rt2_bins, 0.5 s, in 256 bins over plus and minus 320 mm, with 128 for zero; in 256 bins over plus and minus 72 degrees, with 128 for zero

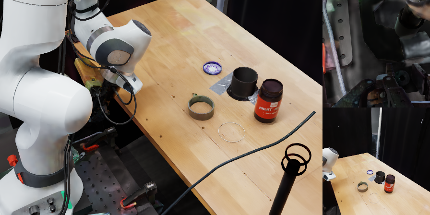R 169 234 0, -57 5 -82, 10 99 -1, 30. Camera -93 -676 973, 35 61 -71, 87 -49 1

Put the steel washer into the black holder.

0 129 128 134 128 128 128 255
